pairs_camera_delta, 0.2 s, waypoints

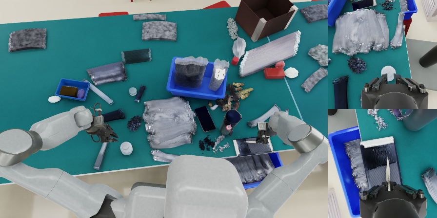R 541 191 1419, -2 45 89, 2 -89 45, 8. L -239 154 1245, 40 39 83, 8 89 -45, 20. Camera 1384, 2 -45 -89

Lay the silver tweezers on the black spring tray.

R: position x=+1 y=+7 z=+7 rotation rx=-0.2 ry=+0.1 rz=+0.0 grip=-8 | L: rotation rx=+0.0 ry=+0.0 rz=+0.0 grip=+1
